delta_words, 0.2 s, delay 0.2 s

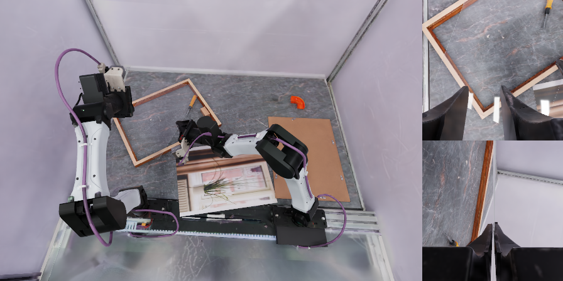R -131 783 502, -88 30 37, -28 -95 13, 2. L -295 642 482, 4 65 76, 100 0 -5, 37. Camera 910, 1 88 48, 100 -1 0

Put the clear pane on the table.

R left 67 down 19 near 2 ccw 18 tipleft 1 close 2 L right 0 tipaway 0 close 1
